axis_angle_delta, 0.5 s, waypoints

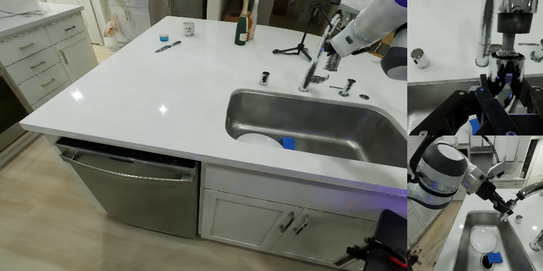R 599 -434 268, 35 -69 -63, -89 -46 1, 38. Camera 452 431 525, 48 -54 -69, -72 -69 4

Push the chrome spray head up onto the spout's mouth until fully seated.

position: 0.1 -0.3 0.8; rotation: -0.52 0.16 0.84 0.4; gripper: 0.0
